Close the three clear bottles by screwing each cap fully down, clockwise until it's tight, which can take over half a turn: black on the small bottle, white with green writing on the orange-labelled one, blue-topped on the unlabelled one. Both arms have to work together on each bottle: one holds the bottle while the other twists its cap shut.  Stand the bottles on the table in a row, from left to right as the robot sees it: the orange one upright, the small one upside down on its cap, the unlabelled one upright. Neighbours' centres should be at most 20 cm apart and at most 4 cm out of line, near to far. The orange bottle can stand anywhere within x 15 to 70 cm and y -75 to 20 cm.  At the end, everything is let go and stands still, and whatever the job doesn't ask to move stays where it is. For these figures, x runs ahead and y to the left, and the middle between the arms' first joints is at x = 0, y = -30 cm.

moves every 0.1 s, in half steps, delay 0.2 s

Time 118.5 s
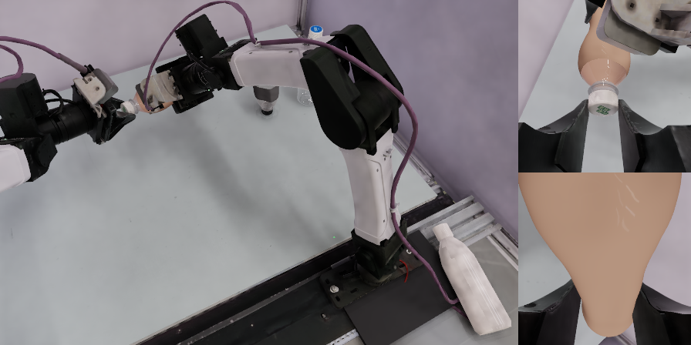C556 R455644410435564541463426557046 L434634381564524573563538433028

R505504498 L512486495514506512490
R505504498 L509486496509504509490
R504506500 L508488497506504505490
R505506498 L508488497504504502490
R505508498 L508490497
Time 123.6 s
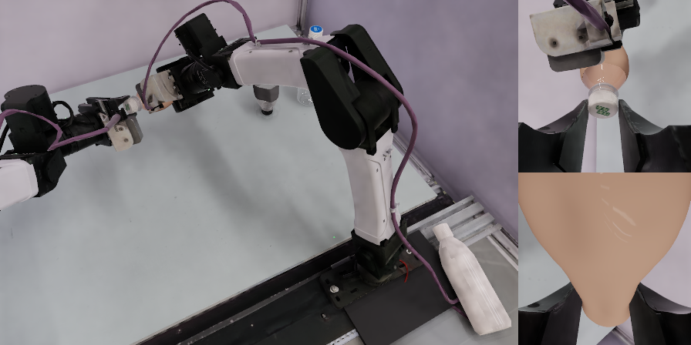C556 R456644410437566541462428558043 L437631380566522572524584452029

R498496499 L495508502
R496494498 L495504502
R496492498 L495502502
R496492500 L495502502
R496492500 L495502502
R496492500 L495502502
R496492500 L495502502
R496492500 L496502503
R496492500 L497502501
R496492500
R497492501
R497492501
R497494501
R497494501
R497494501 L497500501498498499531
R497494501 L497500501500498500531
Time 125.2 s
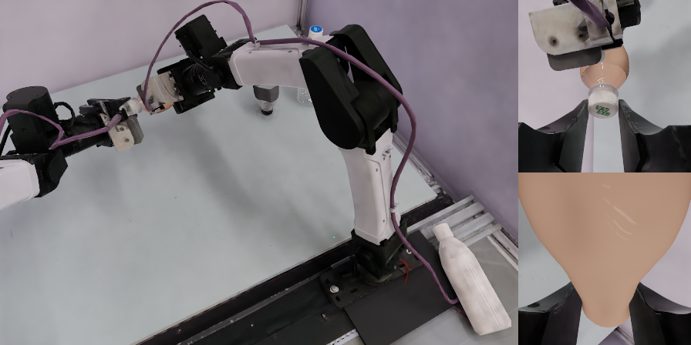C556 R456645409437566540462428558043 L437632380565523572525584451029

R497494501 L497500501500498500529
R501488512505502503490 L513508489495508497500
R503486515507504504490 L518510487493512496500
R503488515508504502490 L516510486493512496500
R503488515508504502490 L516510486493510496500
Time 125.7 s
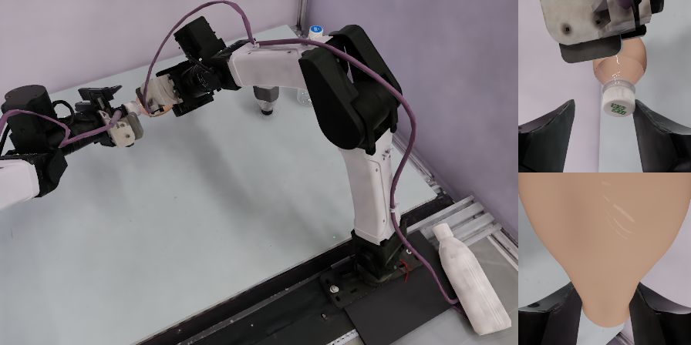C556 R455646407436567537460430559043 L434631382560522577526586455059

R515488523507512504490 L503506472493510496500
R525490531506518505490 L489500460493510496500
R537488528502550517490 L463494436494506499500
R544480523500580530490 L446476418
R551468520501608550490 L453458421
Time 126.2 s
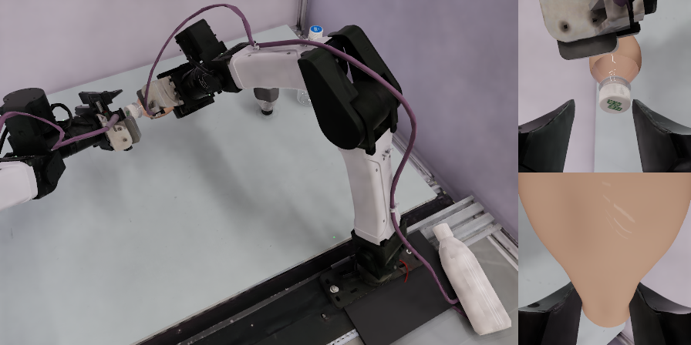C556 R457648408437567539462430560043 L432634379562524574527583451059

R547448518505622568490 L468452436506508501500
R541434517512626585490 L493472458504510502500
R545430521515628598490 L508496471497510501500
R551432524518626609490 L513504480496508500500
R554434521521622617490 L511502483497506501500
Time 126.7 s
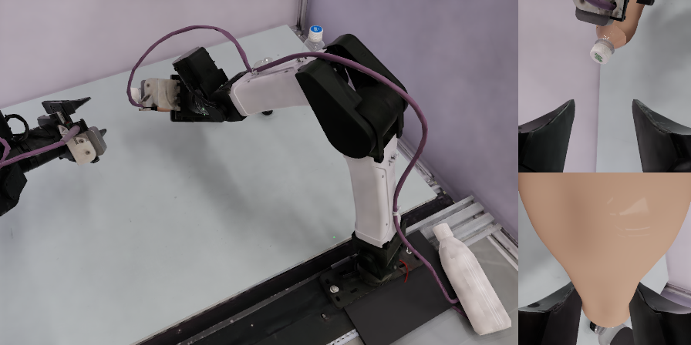C556 R465650406458553574528430566043 L423628370562522575527584453059

R554432517526614624490 L510500485
R554432512530610628490 L510500485
R551444511534600630490 L509496487
R550458508537594629490 L506492492
R541488508532572600490 L505490496
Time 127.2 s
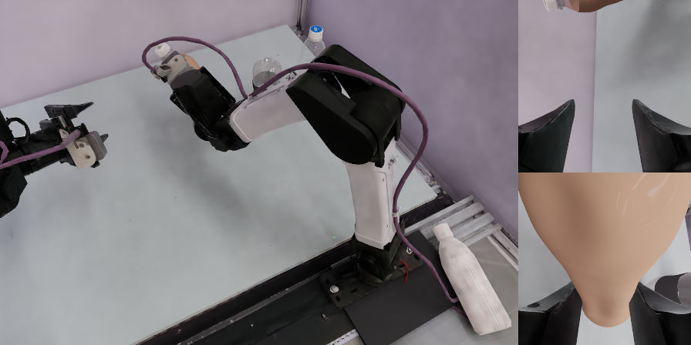C556 R472647406483528594586458528043 L424629368563523574526583451059

R530522507523552568490 L503496499
R521540507514532539490
R518542505510522523490
R513532505507516517490
R509526505507514513490
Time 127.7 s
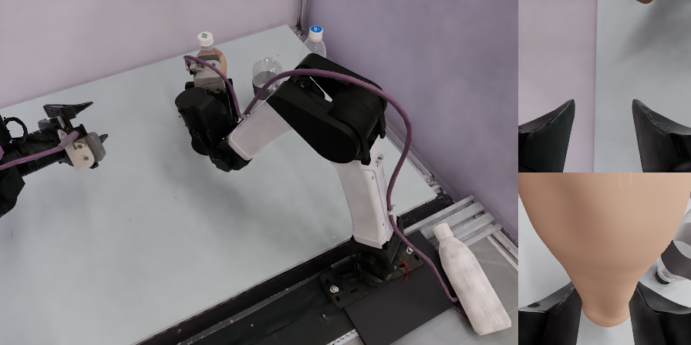C556 R476650406500514599600494501043 L424628367564523573525584452059

R510528503506512510490
R512532502503512506490
R512534502503512506490
R512530502503512504490
R511528501503512504490
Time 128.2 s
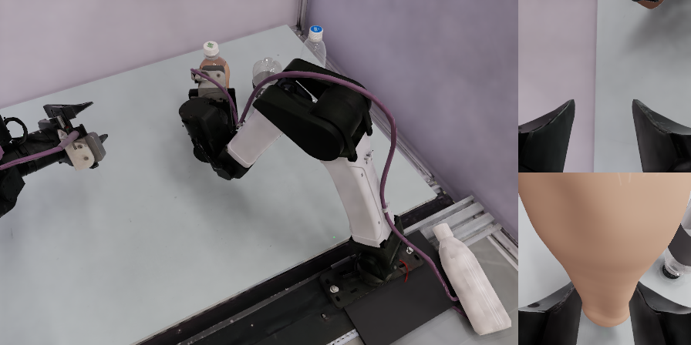C556 R476654407501512599600497500043 L424628367564523573525584452059

R513526500503512504490
R513520500503512504490
R513514500503510504490
R512512499503510504490
R512510499503510504490
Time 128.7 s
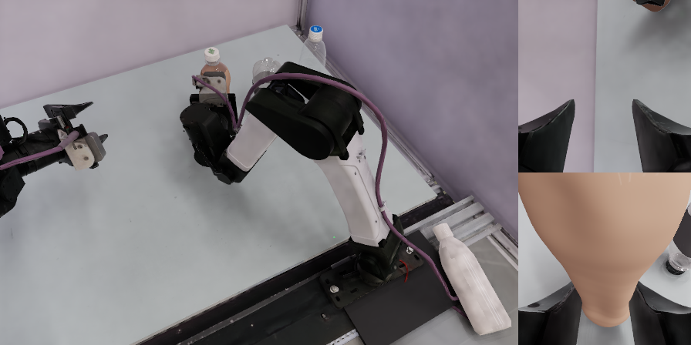C556 R476657407501512599600497499043 L424628367564523573525584452059

R512510499501510503490
R512512499501510503490
R512512499500510500490
R509508500500508500490
R506504501
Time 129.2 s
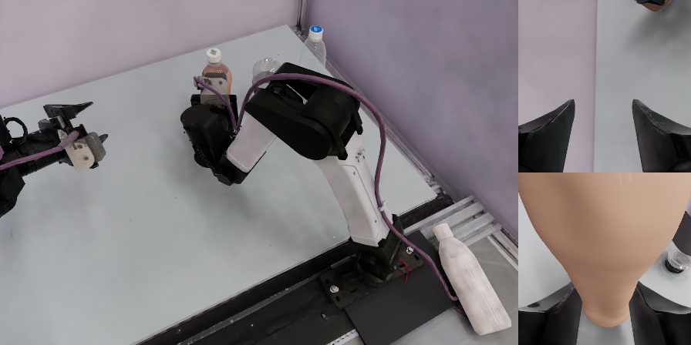C556 R477658407504511599600499496043 L424628367564523573525584452059

hold
hold
hold
hold
hold
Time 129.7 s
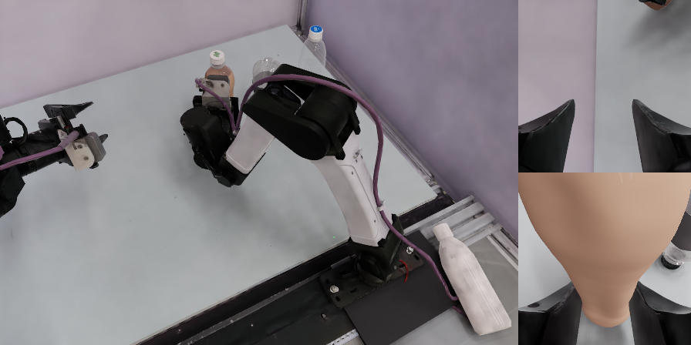C556 R478658407506511599600499494043 L424628367564523573525584452059

hold
hold
hold
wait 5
R497492501
R497482501
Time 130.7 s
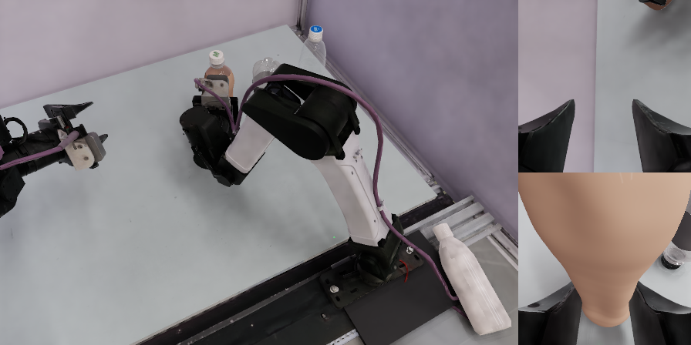C556 R478658407506511599600499494043 L424628367564523573525584452059

R497482501
R498484499
R498482499
R500482500
R500482500
R500482500
R498482499
R498484499
R498484499
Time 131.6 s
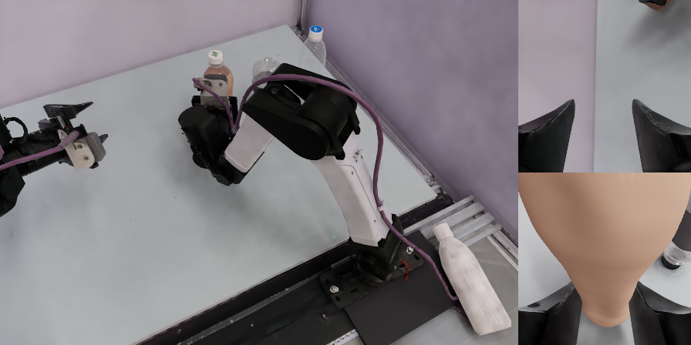C556 R478658407506512599600497494043 L424628367564523573525584452059

R499486502
R499488502
R497492501
R498496499
hold
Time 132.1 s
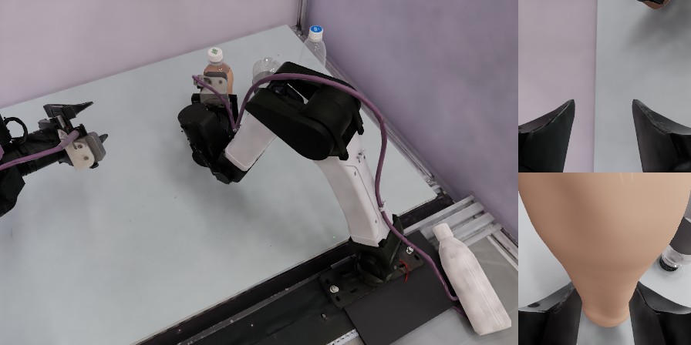C556 R478656407506512599600498494043 L424628367564523573525584452059

hold
R500500500501498503540
R500500500501498503540
R500500500501500503540
R501502498502500501508
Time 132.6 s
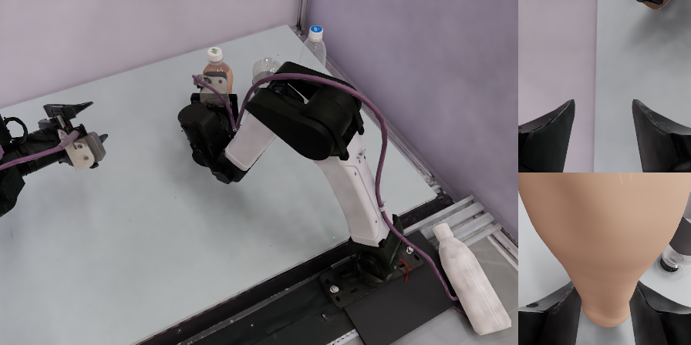C556 R477656407505512599600498495078 L424628367564523573525584452059

R504504497
R504504497
R505508498
R503506499
R503506499
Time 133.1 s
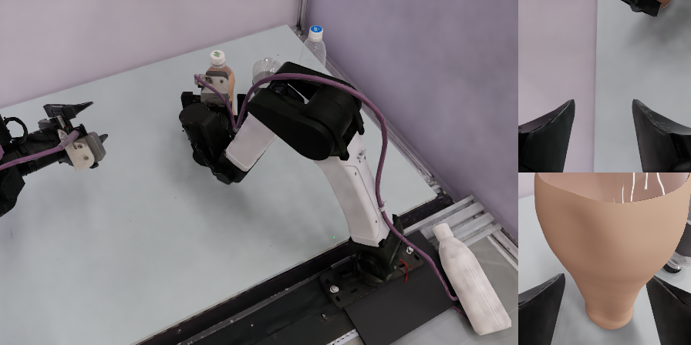C556 R477656407505511599600500495085 L424628367564523573525584452059

R503502490
R502500479
R502492454
R496480430
R494468416
R498468413
R506480431498508499500
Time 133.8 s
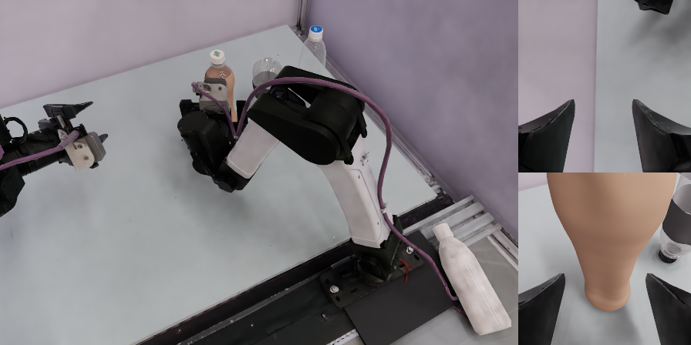C556 R476654398502510599600499498085 L424628368564523573525584452059

R515494449497508496500
R517504473496510495500
R518510487497508494500
R514510494498506495500
R509506496499506497500
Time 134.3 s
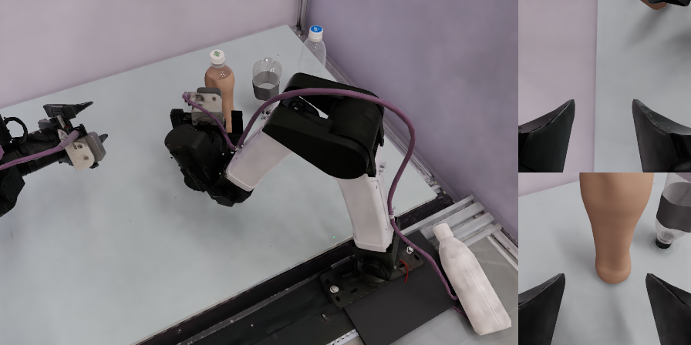C556 R475650389503510599600500497085 L424628368564523573525584452059

R509506496
R507504495
R505504496
R502504496
hold
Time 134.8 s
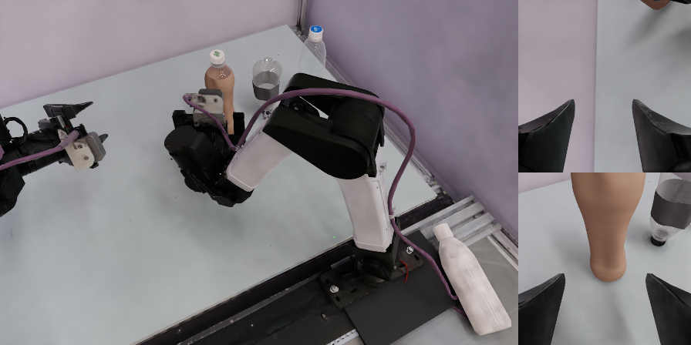C556 R477650389505510599600499495085 L424628368564523573525584452059

hold
hold
hold
hold
hold
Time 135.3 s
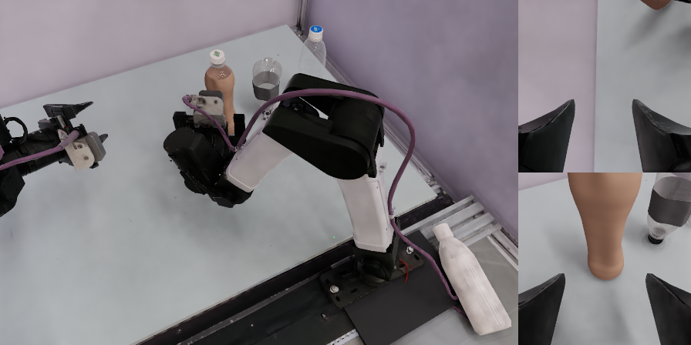C556 R477651388506511599600499494085 L424628368564523573525584452059

hold
hold
hold
hold
hold
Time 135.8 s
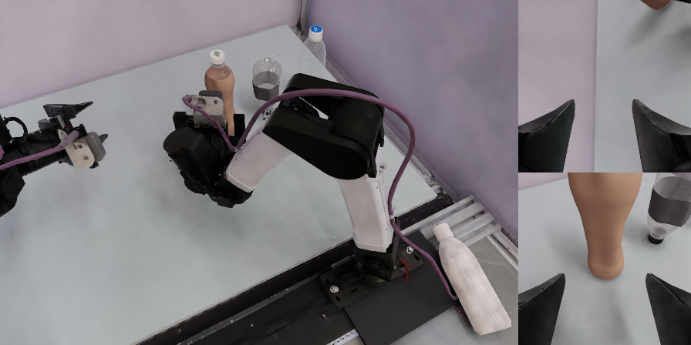C556 R477651388506511599600499494085 L424628368564523573525584452059

hold
hold
hold
hold
hold
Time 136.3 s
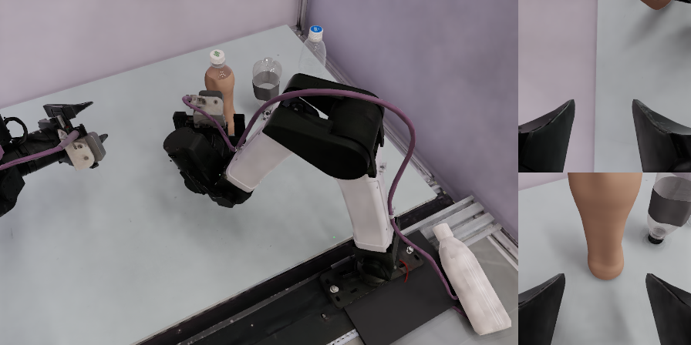C556 R477651388506511599600499494085 L424628368564523573525584452059

done
